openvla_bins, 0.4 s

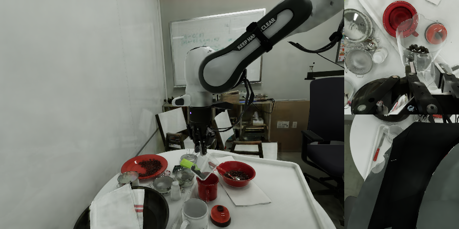R 99 129 602, 4 97 23, 50 18 -85, 25. Camera 518, -7 -97 -24

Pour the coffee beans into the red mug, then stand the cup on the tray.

127 128 129 128 126 128 48
